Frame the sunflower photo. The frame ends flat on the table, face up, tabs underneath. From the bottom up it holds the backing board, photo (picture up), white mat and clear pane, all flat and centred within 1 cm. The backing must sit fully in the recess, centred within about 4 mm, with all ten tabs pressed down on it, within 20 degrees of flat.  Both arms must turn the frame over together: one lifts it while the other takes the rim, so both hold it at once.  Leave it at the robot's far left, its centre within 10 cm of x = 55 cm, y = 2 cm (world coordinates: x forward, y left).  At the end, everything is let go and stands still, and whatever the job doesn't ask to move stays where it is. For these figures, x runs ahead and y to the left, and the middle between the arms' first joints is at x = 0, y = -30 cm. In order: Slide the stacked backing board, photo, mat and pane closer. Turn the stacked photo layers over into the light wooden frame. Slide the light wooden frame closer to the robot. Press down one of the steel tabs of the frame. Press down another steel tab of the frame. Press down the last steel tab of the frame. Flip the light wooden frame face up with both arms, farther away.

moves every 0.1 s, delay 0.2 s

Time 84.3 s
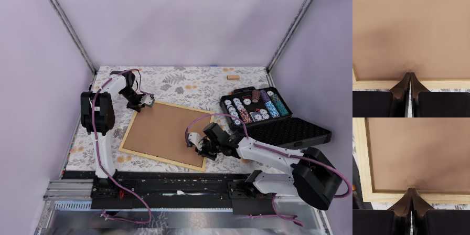C560 R523706315448584511521500598001 L444707378541590488474499403002

R492506504 L522536475487501494500
R493509504 L522537475487501494500
R495509503 L522537475487501494500
R497512502 L521537474487501494500
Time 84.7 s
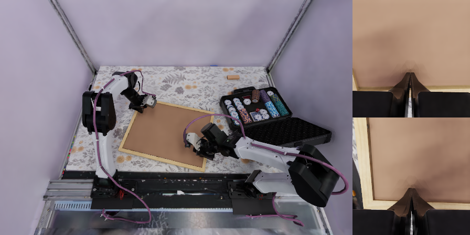C560 R521706316446583511520500598001 L446707377542590488474499404002

R499514501 L521538474487501494500
R500515500 L521538474487502494500
R500500500500500500500 L500500500500500500500
R500500500
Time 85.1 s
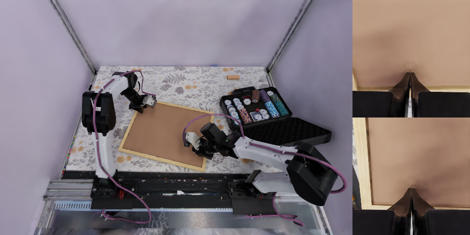C560 R519706316444582512520500598001 L447707377542590488474499403002

L501500499
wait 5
R501494500 L501494501
R501488500 L501488500
R502483505 L499484496
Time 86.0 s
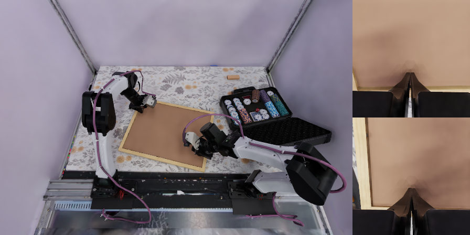C560 R519706316444582512520500598001 L447707378542590488474500403002

R502478512 L497482489
R506480527502501499500 L490485474499499501500
R512485539502501497500 L484488462
R516491544501501496500 L481494456
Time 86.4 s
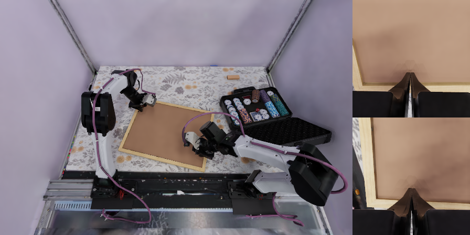C560 R521704316447584509520502598001 L447704378543590490474501403002

R519497544500500494496 L478498458500499502496
R520499542499499494500 L476502461
R518497541500498494500 L477505462
R517497541500498495500 L477504465501500503500
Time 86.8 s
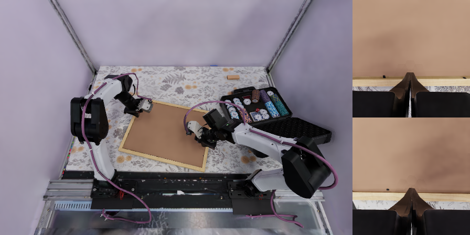C560 R525701328452587510523501597000 L443700365543590489475499403000

R516498535500498495500 L479504469501500504500
R516499531500499496500 L480505472500500504500
R514499527500499496500 L483505475500500504500
R513499523501499497500 L484506479499500503500
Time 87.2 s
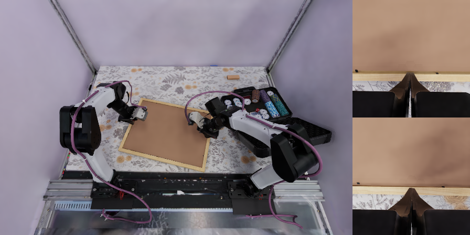C560 R530701340458590508523502597000 L438699353542590490476500403000

R509499518 L487507484499501503500
R508502515 L489510487499501503500
R507504514501501498500 L490512488498501503500
R507506516 L490514487498500503500
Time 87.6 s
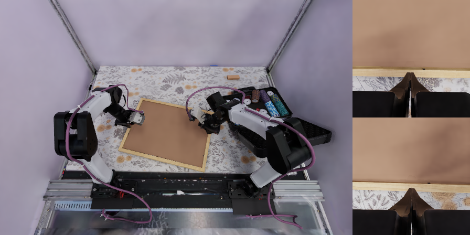C560 R532701343460591507521502598000 L435699349541591491477501403000

R507506518 L490513488
R508506518502502499500 L490513488
R507505519503501499500 L490512489
R506503518504501499500 L491511490
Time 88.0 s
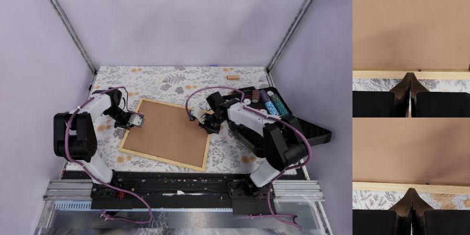C560 R533703344461592505522504598000 L435701348541591491477501403000

R504501516504501500500 L492509492
R504499515504501500500 L493507493
R504499515504502500500 L494506493
R504499515504502500500 L494506493
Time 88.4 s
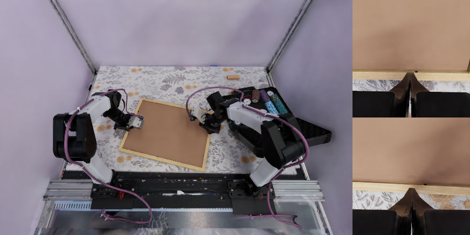C560 R534704345462592504521504598000 L434703346541591491477501403000

R504499515504502500500 L493506492
R503499514504502500500 L494505493
R501499510503501500500 L496503495
R500499505 L498501498
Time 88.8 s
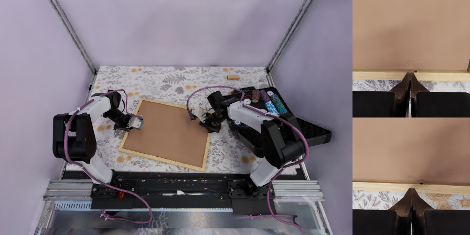C560 R534704346462592506522503597000 L433704346540591491477501403000

R500500502
hold
hold
hold
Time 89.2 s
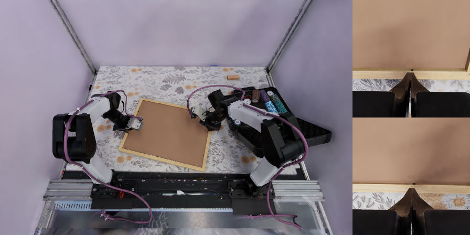C560 R534704349462592508523501597000 L432704345539592490476500403000

hold
R501503501500502500514 L499503500500501499514
R502505503500503500505 L497505499500501499505
R502508502500503500505 L497508499500501499505
R502510500 L499509500
R501510498 L501509501
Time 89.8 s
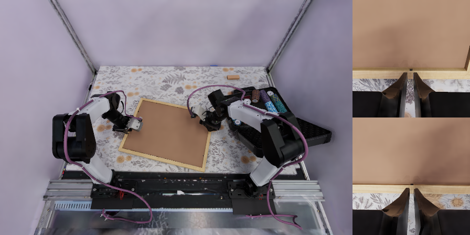C560 R535704350462592509523500597001 L431705344539592490476500403002

R502510495 L501508502
R505513489495502498500 L501509499498501500500
R507516484493502497500 L500510497497501501500
R508518481492502496500 L500511495495501501500
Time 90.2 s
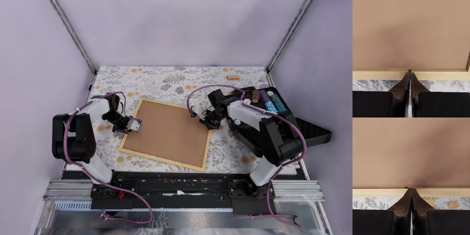C560 R534705352461591511524498597001 L431706345539592491476501403001

R508516481492502496500 L500512495495501501500
R508517479492502496500 L501513493494501500500
R509520477491501496500 L502514492494501500500
R509522475490501495500 L503516490493501500500
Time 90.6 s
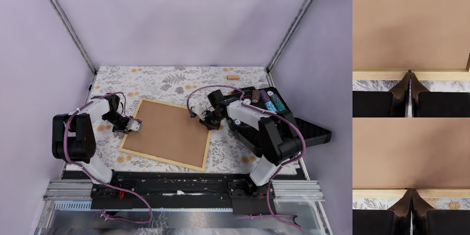C560 R534706351461592511524499597001 L431706344539592491475501403001

R509524473489501495500 L503518488492501500500
R509525473488501495500 L503518487491501500500
R509525473488501495500 L503518487491501500500
R509525473489501495500 L502518487491501500500
R509525473489501495500 L502518487491501500500
R509525473489501495500 L502518487492500500500
R509525473489501495500 L502518487492501500500
R509525473489501495500 L502518487492501500500
R509525473489501495500 L502518487491501500500
R509524473489501495500 L502518487491501500500
R502523476490500498500 L509517484490501497500
R496522479491499500500 L516517482489501494500
R493523480491499501500 L518518481489500493500
R492523482492499502500 L520518480489500493500
R490523483492499502500 L522519479488500492500
R487523484493499503500 L524519478488501492500
R485523486493499504500 L527519477488501491500
R482523487493498504500 L529519477488501490500
R480522487494497505500 L531518476487501490500
R477522488494496506500 L531519475487500489500
R474522487494496506500 L533519474486500488500
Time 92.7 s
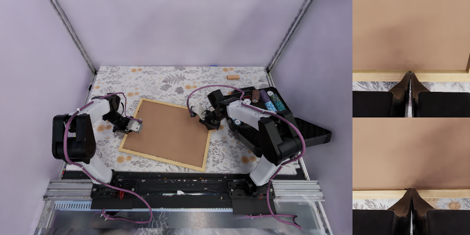C560 R534706352461592511525499597001 L432706344539592491475501403001

R472523488495495507500 L535518474486501488500
R475523488495496506500 L537518473486501487500
R478520486495497506500 L538518472485501486500
R478520486495497505500 L536518472485501486500
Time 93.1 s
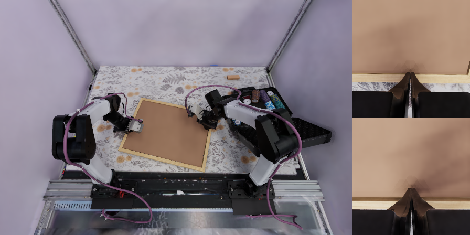C560 R531707353459590511523499597001 L433706344539592492476501403001

R482521486495497505500 L535518473485501486500
R485520484494497504500 L533518473485500487500
R484522481493496503500 L524516479487499490500
R500500500500500500500 L500500500500500500500
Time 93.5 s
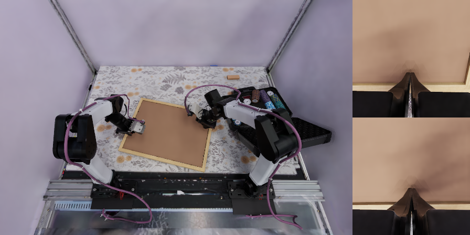C560 R529707354456589513524498597001 L436707343543590489474501403001

R500500500 L500500500
hold
R497501498 L502501499
R497501498 L502501499
R497501497 L502501499
R497501497
R498501497
R499501498
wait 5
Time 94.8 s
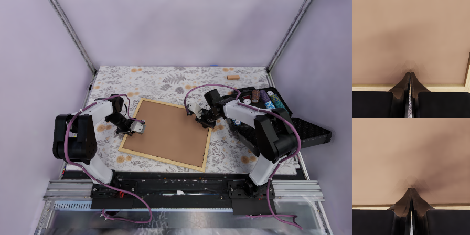C560 R528707355456589513524497597001 L437707342543590489474501403001

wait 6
R500494499 L500494499
R500489499 L500487499
R501482495500500499505 L498477505499493502507
R500477493500500499505 L496467510500487505507
R505472476498499495509 L489454526502472513518
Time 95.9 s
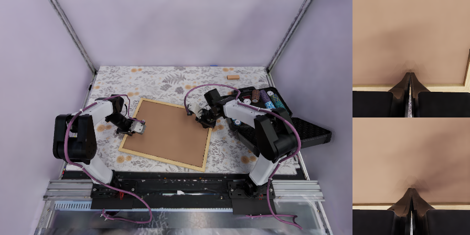C560 R529706354457589512524498597002 L437707342543590488474499403002

R508464461497499491509 L483445537503460519514
R512458449497500488515 L484457529502466516510
R515458442496501485510 L486473516500475511500
R515471457496502489506 L489488502498486506500
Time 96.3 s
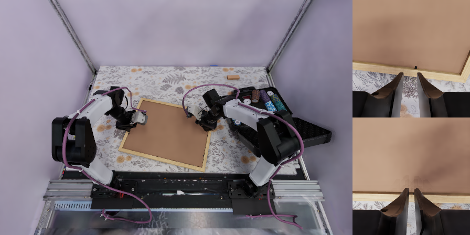C560 R530702348463593508521500598012 L436696349535594498495500400020

R515484472497504492500 L492491500499492504500
R512493488498504496500 L494491504501495503500
R508494494500504498500 L495491506502497502500
R505494497500503500500 L496491507503498501500
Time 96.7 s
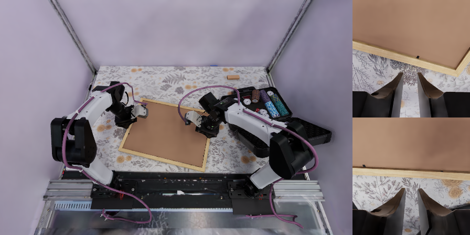C560 R532694336474596504520501598020 L433694349529596499511496401020

R504493497 L498492507503499501500
R503493498 L498495504
R501494499 L499497502
R501497500 L499498501
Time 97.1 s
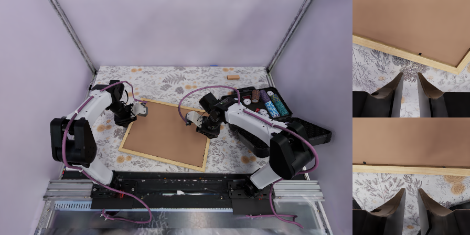C560 R533694335475597504521501598020 L433692350528596501512498401020

hold
R501502500
R501502500
R501502500
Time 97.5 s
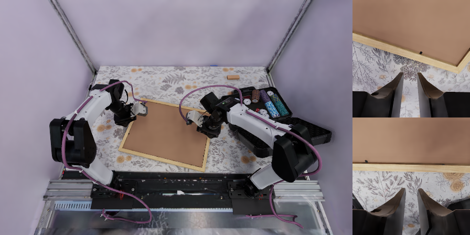C560 R533692335474596506522500598020 L433691350527596502513498401020

R500502499
R500502499
R500502499
R500502499
R500502499
R500502499
R500502499
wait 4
R503512521502500506488 L504513516500515494487
R506522541503500511488 L507526532499530488487
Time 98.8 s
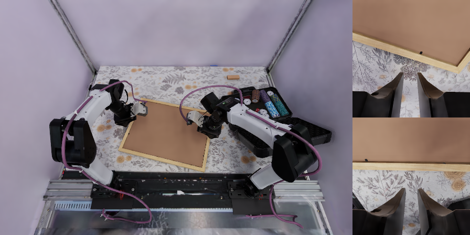C560 R534693335474596505522501598020 L433691350527596502513498401020

R506533547504499512484 L508538535498533486484
R501537544505497512494 L508548526496530486495
R493524527505494509500 L508535507497521489500
R489510517506494507500 L509516503500513492500
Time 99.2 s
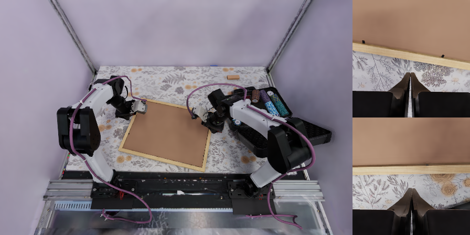C560 R539701345468594506528504596000 L433700361534594494489498401000

R488499512505495505500 L508505503501507494500
R492498508504496504500 L506504502500503495500
R494498505503497503500 L505504500499502496500
R495499505502497502500 L505506498498501496500
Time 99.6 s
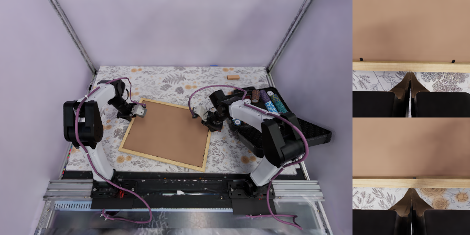C560 R537704348463593507525503597000 L434703362536593491478499402000

R496499504 L504506498498500497500
R497499502 L502506498
R498500502 L501505498
R498500502 L500503498
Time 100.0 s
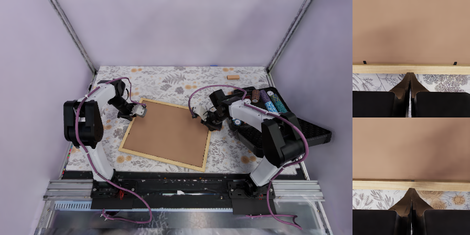C560 R536704349461592508523501597000 L435703362539592491477500403000

R499500501 L499501499
R499499501 L499501499
R499498501 L499501498
R499498502 L499501498
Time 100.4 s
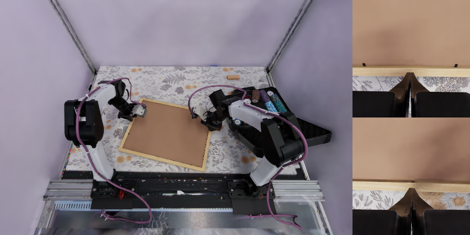C560 R536705349461592507522502598000 L435704362540591490477499403000

R499498502 L499501498
R499498502 L499501498
R499498501 L499501498
hold
L500501498
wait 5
